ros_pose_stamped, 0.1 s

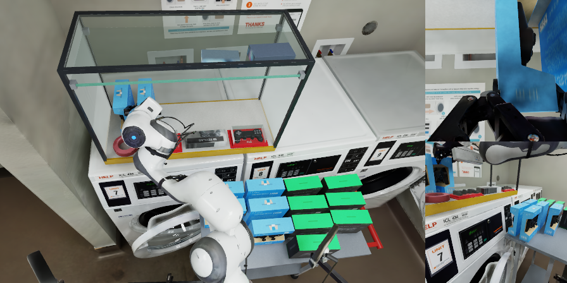R 776 175 202, 86 6 -51, -7 100 1, 56. Camera 4 -12 1028, 58 -8 -81, -5 -100 7
pose: {position: {x: 0.7759, y: 0.1753, z: 0.2015}, orientation: {x: -0.027, y: 0.869, z: 0.019, w: 0.493}}
gripper: {position: 0.0565}

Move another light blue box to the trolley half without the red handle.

pose: {position: {x: 0.7748, y: 0.1758, z: 0.2123}, orientation: {x: -0.025, y: 0.870, z: 0.020, w: 0.492}}
gripper: {position: 0.0159}
